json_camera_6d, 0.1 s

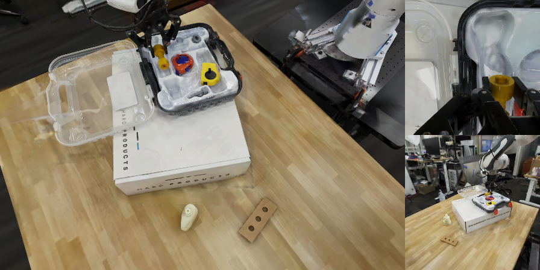R -118 -227 646, 0 46 89, 94 -30 15, 28. Camera 650, 0 -45 -89
{"arm": {"position": [-0.118, -0.227, 0.646], "rotation": [-0.336, -0.834, 0.437, 0.942, -0.300, 0.151], "gripper": 0.028}}

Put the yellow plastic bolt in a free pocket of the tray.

{"arm": {"position": [-0.121, -0.226, 0.649], "rotation": [-0.345, -0.837, 0.424, 0.939, -0.310, 0.152], "gripper": 0.000}}
